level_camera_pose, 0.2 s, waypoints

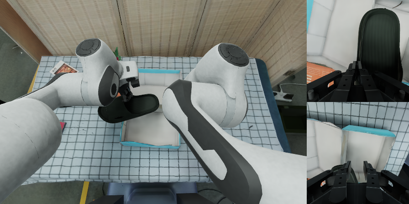R 86 595 224, -23 97 2, 8 4 -100, 26. L -110 661 306, 18 98 4, 19 1 -98, 3. Camera 861, -1 93 38, 100 1 0
R522649306477597502508504400026 L473665326518598504519501402003

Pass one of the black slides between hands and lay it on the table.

R514654311466594500511504401026 L483664331518598504519501402000
